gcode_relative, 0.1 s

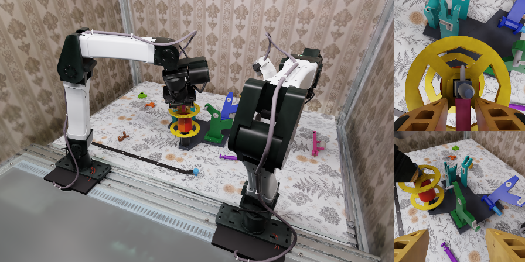R 263 -204 273, 42 79 -45, 89 -46 1, 53. L 238 13 200, 53 11 -84, 39 -91 12, 25. Camera -405 -304 598, 76 31 -58, 38 -92 0

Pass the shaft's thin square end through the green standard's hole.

T1 G91 G1 X0.0 Y0.0 Z0.0 A0.0 B0.0 C0.0 S53.6
T2 G91 G1 X-1.3 Y0.8 Z2.3 A0.2 B0.1 C0.2 S26.0
